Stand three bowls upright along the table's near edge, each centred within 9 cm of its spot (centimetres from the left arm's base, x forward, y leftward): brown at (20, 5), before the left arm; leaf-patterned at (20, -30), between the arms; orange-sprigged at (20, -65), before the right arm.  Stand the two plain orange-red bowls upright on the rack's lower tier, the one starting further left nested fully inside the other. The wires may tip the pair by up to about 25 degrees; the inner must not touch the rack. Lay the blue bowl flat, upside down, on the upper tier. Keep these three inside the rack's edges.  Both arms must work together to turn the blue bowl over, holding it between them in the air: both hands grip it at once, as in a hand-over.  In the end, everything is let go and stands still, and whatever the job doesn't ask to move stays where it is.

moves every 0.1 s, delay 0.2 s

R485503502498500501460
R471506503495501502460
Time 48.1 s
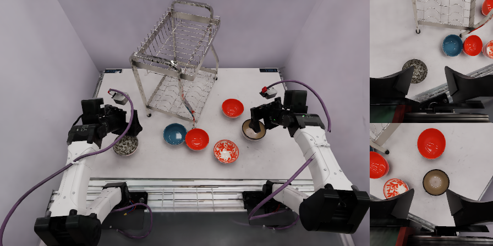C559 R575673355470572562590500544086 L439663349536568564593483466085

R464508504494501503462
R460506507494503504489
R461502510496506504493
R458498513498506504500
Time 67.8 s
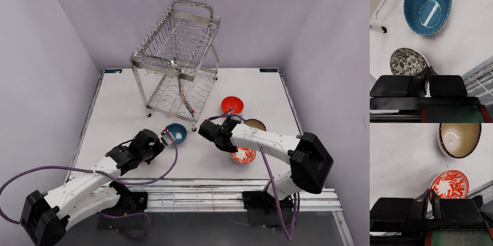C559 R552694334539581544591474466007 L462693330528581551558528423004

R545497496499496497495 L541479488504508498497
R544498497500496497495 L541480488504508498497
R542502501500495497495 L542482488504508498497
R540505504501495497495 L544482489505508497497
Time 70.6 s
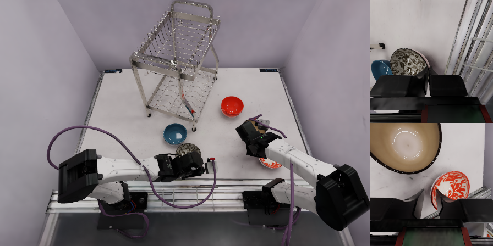C559 R581703331543580543590467471030 L503701314549581532515529405004

R500498500 L502499500501500500523
R500498500
hold
R501498500
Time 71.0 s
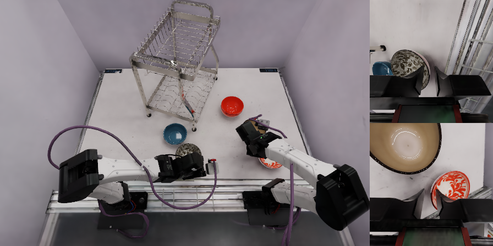C559 R581703331543580543590468470030 L504701314550580533514530406030

hold
hold
hold
hold
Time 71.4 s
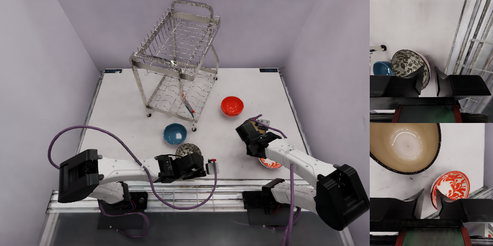C559 R581703331543579543590468469030 L504701314550580533514530406030

R495486504501499501500 L505482499500499497500
R491474509503499502500 L510464497501499494500
R490467512505498505500 L508454498500496492500
R492467511506498507500 L501450498499492491500
R501475510505497509500 L488453503497488492500
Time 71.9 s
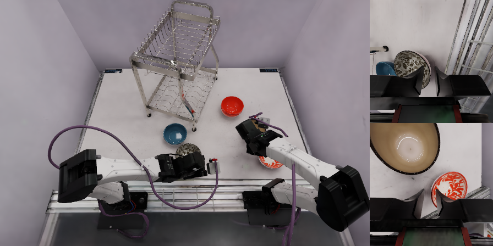C559 R579698333542579545590469469030 L506697314551579533514531406030

R506479514504495510500 L479458507497486494500
R509482519503493511500 L475460511496486495500
R507483528505490513506 L472461516497485494500
R505483536508487515506 L470462522497483494500
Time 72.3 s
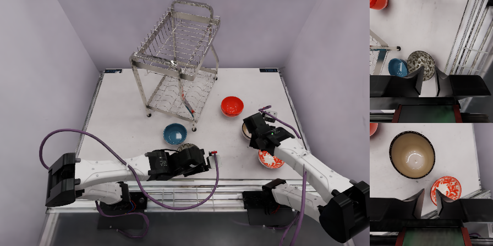C559 R582689336537578551592479466030 L505681314556574537524529407030

R505483541510486517505 L469464522498483494500
R506488543512484518500 L469465523498484494500
R505492545513483519500 L470466523498484494500
R504497543513483518500 L471469522498485494500
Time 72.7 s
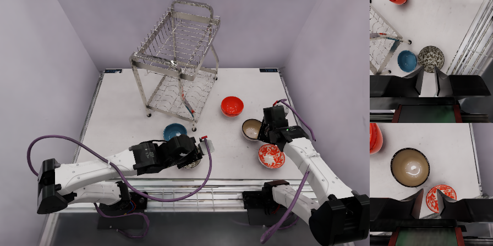C559 R589686343526579555594493466036 L497669321554571545539526412030

R498498536511484514500 L478477515498489495500
R495498531512485512500 L481481511498491495500
R495498526512486511500 L483484508498492495500
R498500523511489510500 L485483509499492495500
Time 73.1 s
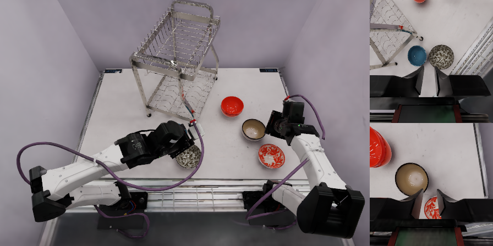C559 R593687350512578561596507472036 L491661328550569551550525417030

R499503519509490509500 L487482507499493494500
R496505516507490508500 L490484506499494494500
R496506513506491507500 L491486505499495495500
R496506511506492507500 L492488504499496495500
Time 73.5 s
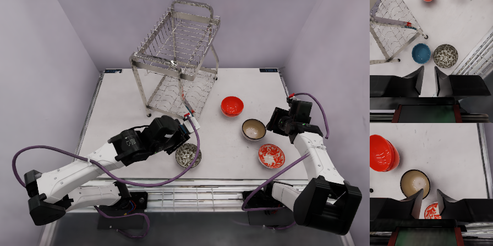C559 R595687355504575566596516476036 L487658331548569555556524421030

R496506510506492506500 L493488504499496495500
R497506510506492506500 L493488504499496495500
R497506510505492506500 L493487504499496495500
R496505508505493505500 L495489502499497495500
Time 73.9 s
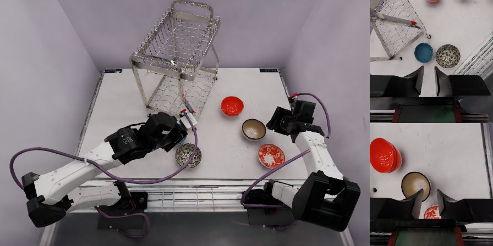C559 R596687356500573568595520478036 L485656333547568556558524422030

R495504507504493504500 L497492500499498495500
R494503506505494503500 L498494499499499495500
R494503505504494502500 L499494499499499495500
R495504505504494502500 L499495499499499495500
